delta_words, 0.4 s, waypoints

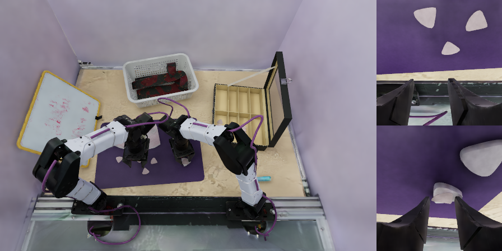R 23 967 365, 4 100 0, 94 -4 35, 34. L -173 913 324, -1 100 -1, 100 1 -1, 44. Camera 990, 4 87 49, 100 -4 0

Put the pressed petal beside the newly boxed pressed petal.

R down 2 tipaway 0 close 16 L right 0 open 1
